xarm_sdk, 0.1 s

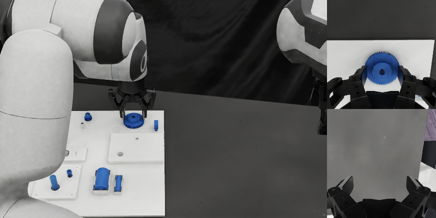R 335 -253 315, 2 -2 -100, -100 1 -2, 85. L 600 179 38, 0 0 -100, 11 -99 0, 50. Camera -340 -7 908, 74 8 -67, 10 -99 0
right.set_servo_cartesian([335.2, -253.3, 315.1, -178.6, -1.0, -90.3])
right.set_gripper_position(850)
left.set_servo_cartesian([599.9, 178.8, 38.1, -179.9, -0.1, 6.2])
left.set_gripper_position(499)

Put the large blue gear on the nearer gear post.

left.set_servo_cartesian([599.9, 178.5, 38.1, -179.9, -0.1, 6.1])
left.set_gripper_position(98)
